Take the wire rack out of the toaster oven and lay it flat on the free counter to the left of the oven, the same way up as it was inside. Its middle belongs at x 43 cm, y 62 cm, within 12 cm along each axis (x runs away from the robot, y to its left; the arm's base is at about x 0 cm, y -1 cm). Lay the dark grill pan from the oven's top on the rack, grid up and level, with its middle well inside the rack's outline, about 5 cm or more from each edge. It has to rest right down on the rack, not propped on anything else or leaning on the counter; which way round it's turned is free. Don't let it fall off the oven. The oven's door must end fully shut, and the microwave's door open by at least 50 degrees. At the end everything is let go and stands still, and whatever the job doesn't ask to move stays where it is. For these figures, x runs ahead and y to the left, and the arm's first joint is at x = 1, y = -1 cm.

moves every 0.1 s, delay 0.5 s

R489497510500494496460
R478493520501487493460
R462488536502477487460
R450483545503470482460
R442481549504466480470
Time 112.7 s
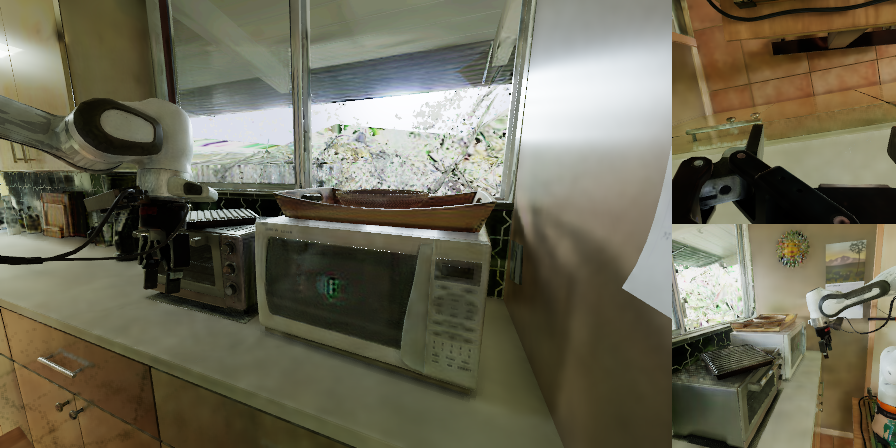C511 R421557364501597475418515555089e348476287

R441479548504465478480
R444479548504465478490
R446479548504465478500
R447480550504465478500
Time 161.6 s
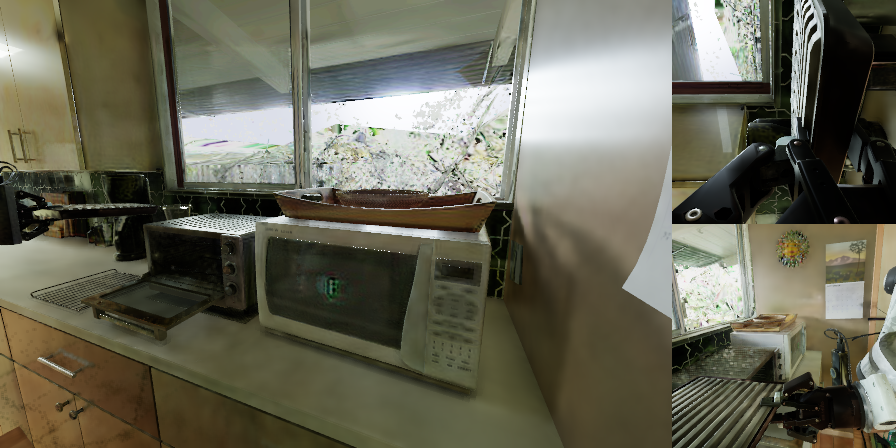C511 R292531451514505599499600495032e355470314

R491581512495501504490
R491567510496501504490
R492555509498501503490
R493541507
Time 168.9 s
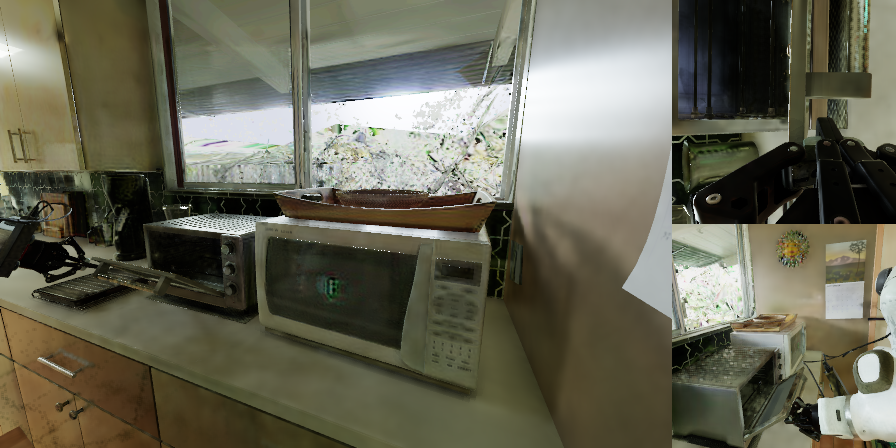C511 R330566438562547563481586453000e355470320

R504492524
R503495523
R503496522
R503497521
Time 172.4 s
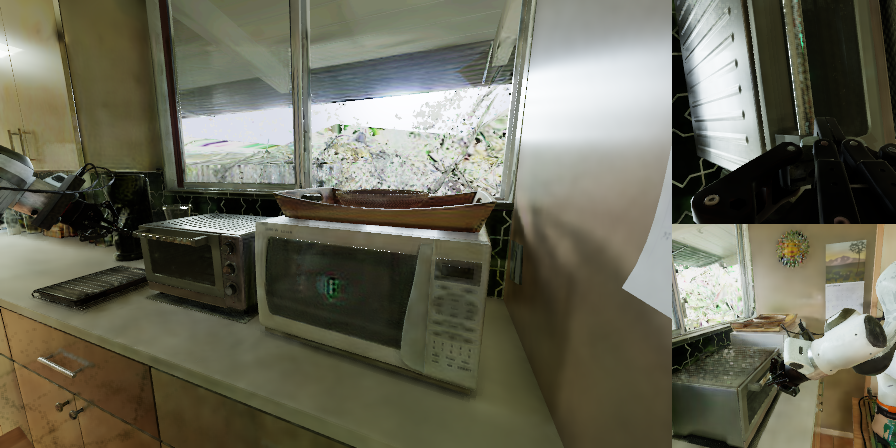C511 R349544445559557558463582457008e358470305

R583501458516527524500
R582501458516527523500
R581501459516527522500
R579502459516526521500
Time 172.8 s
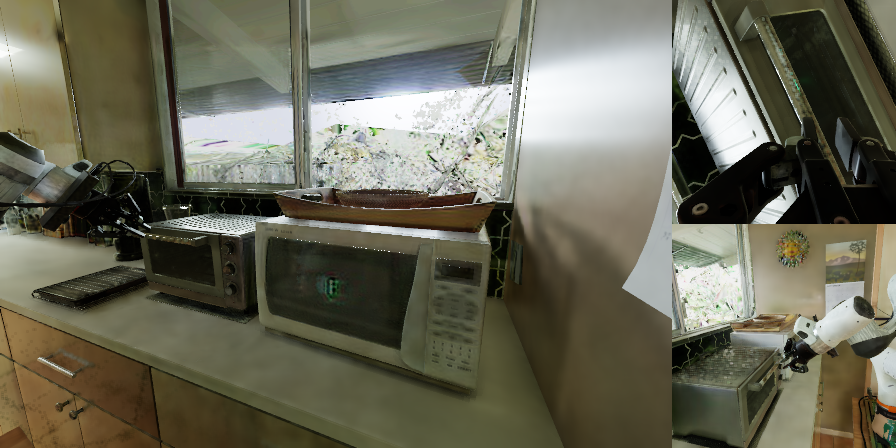C511 R374541430559563551439576477022e361475284

R579504460515525520500
R578506460515524518500
R578508460514524516500
R577511461513523514500
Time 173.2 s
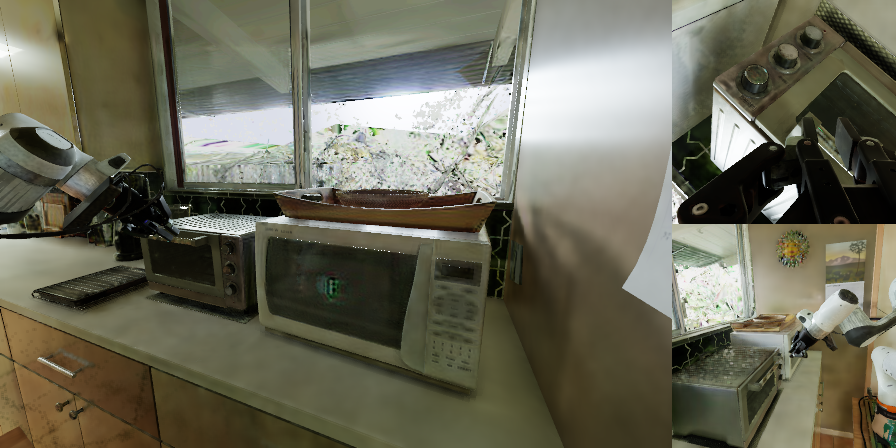C511 R400541419556570544420560506022e361480273

R577513461512523513500
R578516462512522511500
R579518463511521510500
R581520463509521508500
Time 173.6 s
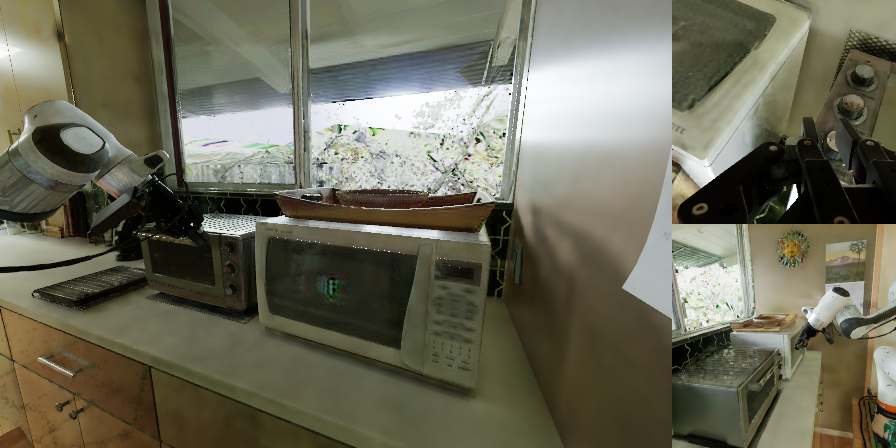C511 R425541407553575540416541534022e358484268

R583521463508520506500
R586521463507520505500
R588522463506519504500
R590522462505519503500
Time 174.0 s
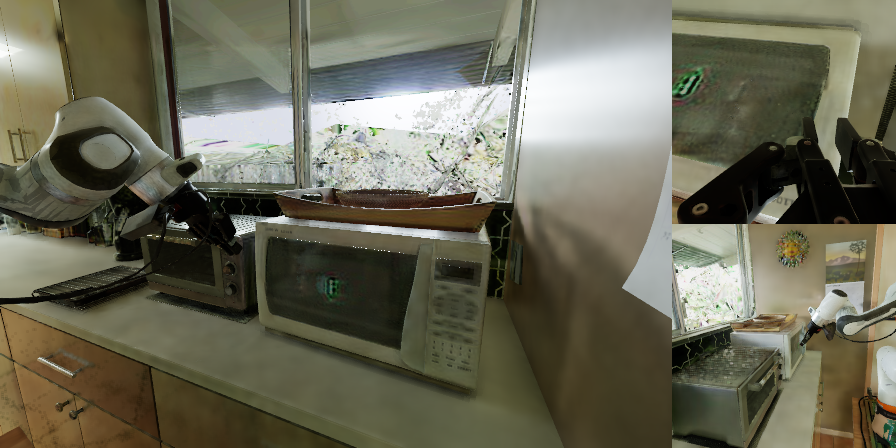C511 R448545394551577538421525556022e356483269

R591522462505519503500
R591523462504519503500
R592523462504518502500
R589521468503516502500
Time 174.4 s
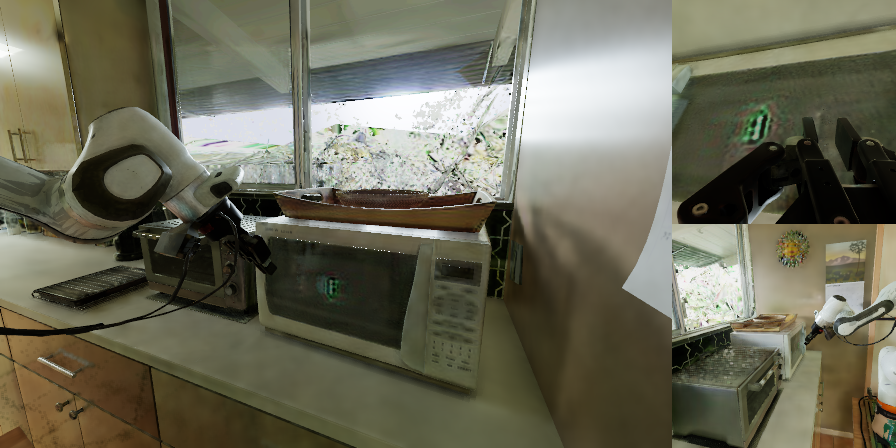C511 R470552381552578535432513572022e359479277

R587518472503515501500
R581511487501511500500
R569505498499507498500
R556496506497504497500
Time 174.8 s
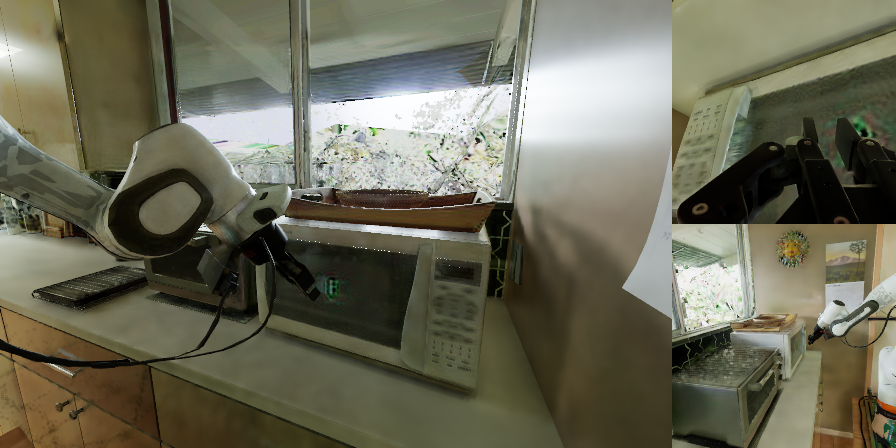C511 R493559368554578531447504584022e369473288

R545489509497502496500
R539486509497502495500e518504528
R528486505498501496500
R518488502499501497500
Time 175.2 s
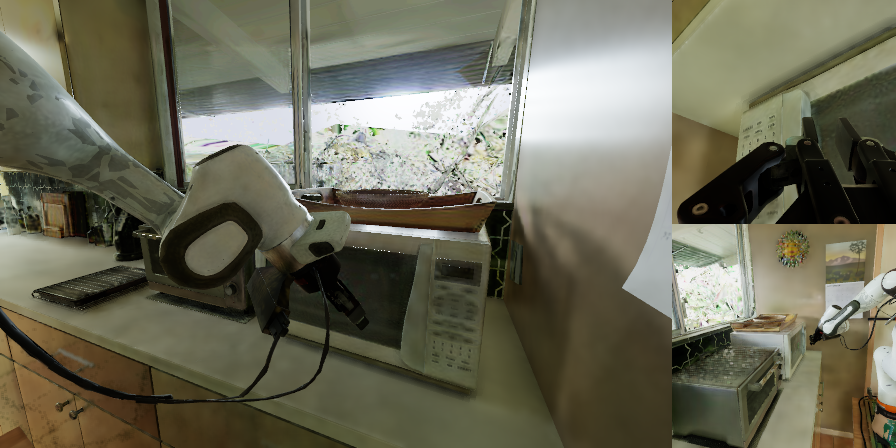C511 R515567360554580528459495591022e384472300

R511490500
R508490499
R507490499
R507490500
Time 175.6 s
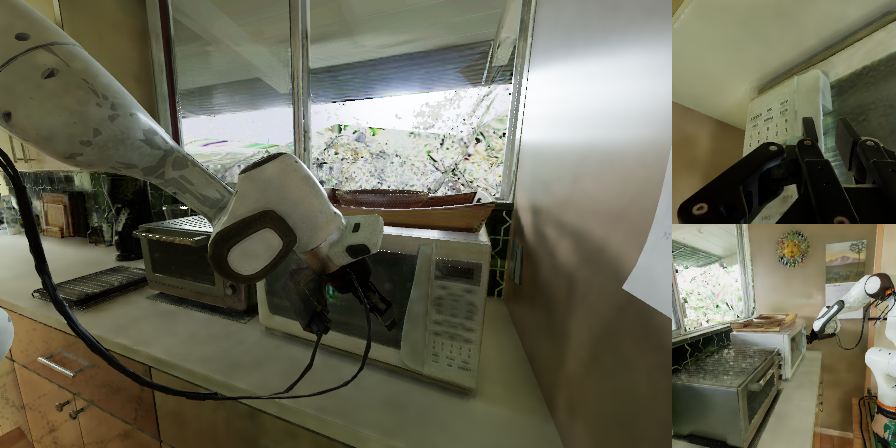C511 R526568363555579525461498592022e393473311

R506492500
R503495500
R501498500
hold
